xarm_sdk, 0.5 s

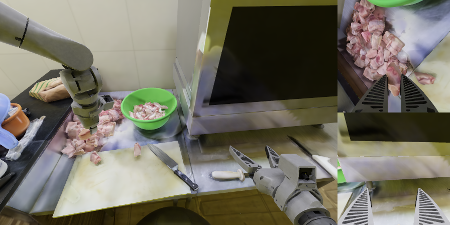R 345 -263 195, 93 -1 -37, -1 -100 2, 119. L 483 397 150, 25 40 -88, -64 -61 -46, 33. Base. Camera 59 27 625, 75 1 -66, 1 -100 0
right.set_servo_cartesian([344.8, -263.3, 195.0, 176.1, -68.4, 3.3])
right.set_gripper_position(844)
left.set_servo_cartesian([483.3, 396.5, 149.8, -152.4, 5.6, -43.3])
left.set_gripper_position(233)
base.move(0.0, 0.0, 0.0)

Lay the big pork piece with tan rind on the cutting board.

right.set_servo_cartesian([344.7, -263.3, 194.9, 176.1, -68.4, 3.3])
left.set_servo_cartesian([430.0, 398.4, 137.7, -157.4, 8.3, -48.3])
left.set_gripper_position(0)
base.move(-0.2, 0.3, 0.0)
